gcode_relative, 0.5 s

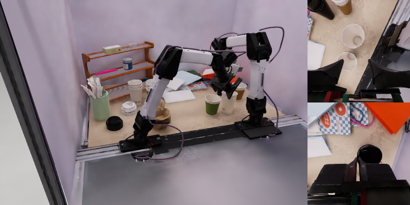R 401 -288 137, 43 -9 -90, -7 -100 6, 4. L 138 -181 155, 28 -56 -78, -93 -36 -8, 85. Camera -779 419 675, 85 -20 -49, -23 -97 -1

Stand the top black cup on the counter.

T1 G91 G1 X1.4 Y0.8 Z59.6 A0.0 B-0.3 C0.1 S2.0
T2 G91 G1 X-0.1 Y0.1 Z6.3 A0.1 B0.0 C0.0 S85.8
